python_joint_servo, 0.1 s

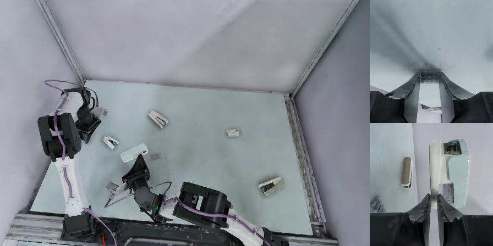R joints 76 135 66 69 45 -88, 267 161 109, 86 51 0, 1 -2 100, 9. L joints 15 141 115 -73 -7 35, 386 449 13, -16 7 -98, -35 -94 -1, 23. Camera -84 -28 938, 54 2 -84, 7 -100 2
right.servo_j([1.326, 2.355, 1.145, 1.200, 0.789, -1.540])
right.gripper.move(0.009)
left.servo_j([0.259, 2.454, 2.009, -1.270, -0.120, 0.615])
left.gripper.move(0.023)

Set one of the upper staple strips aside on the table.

right.servo_j([1.325, 2.355, 1.142, 1.188, 0.784, -1.539])
right.gripper.move(0.000)
left.servo_j([0.261, 2.453, 2.006, -1.264, -0.108, 0.617])
left.gripper.move(0.050)
